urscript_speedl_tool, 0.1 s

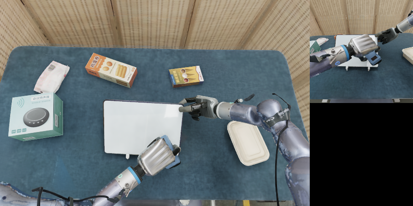R 112 697 259, -99 -10 11, -1 77 63, 31, tips -24 96 115, -42 124 138, -45 75 99, -54 73 77, -71 74 70. L 53 719 96, 30 93 23, 81 -37 46, 54, tips -1 92 120, 13 140 150, 23 79 88, 35 78 70, 53 83 64. Camera 847, 2 93 37, 100 -2 0

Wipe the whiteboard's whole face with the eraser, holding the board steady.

speedl(in_tool([0.002, -0.015, -0.084, 0.05, -0.02, -0.06]), a=5) # right
rq_move(142) # right
set_thumb([-0.007, -0.012, 0.018]) # right
set_index([-0.001, 0.016, 0.003]) # right
set_middle([0.000, 0.000, 0.000]) # right
set_ring([0.000, 0.000, 0.000]) # right
set_little([0.000, 0.000, 0.000]) # right
speedl(in_tool([0.018, -0.023, -0.044, -0.12, -0.68, -0.69]), a=5) # left
rq_move(141) # left
set_thumb([0.000, 0.000, 0.000]) # left
set_index([0.000, 0.000, 0.000]) # left
set_middle([0.000, 0.000, 0.000]) # left
set_ring([0.000, 0.000, 0.000]) # left
set_little([0.000, 0.000, 0.000]) # left
